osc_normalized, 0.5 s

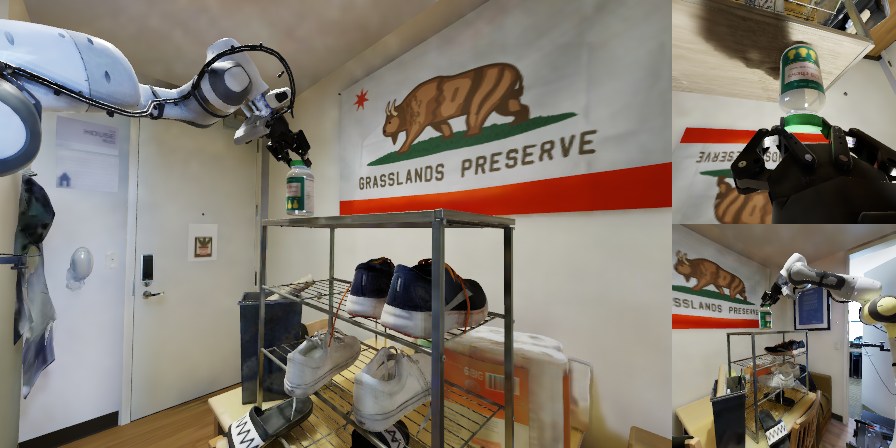R 701 161 788, 72 9 -68, -16 99 -3, 62. Camera 264 -516 594, 65 76 3, 76 -65 2

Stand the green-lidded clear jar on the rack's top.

[0.024, -0.024, -0.084, 0.003, 0.020, -0.003, 0.51]
